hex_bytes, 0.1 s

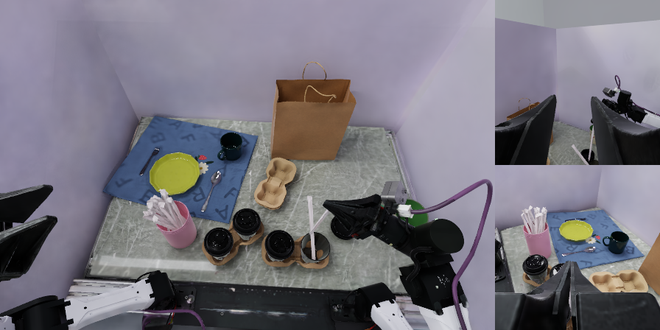R 182 551 269, -85 -12 52, 52 -5 85, 3. L -241 288 137, 72 -58 37, 46 0 -89, 41. Camera 935, 0 83 56, 100 0 0

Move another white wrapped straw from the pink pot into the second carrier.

8057FB7FE7F080D804FF7800800800800800800892
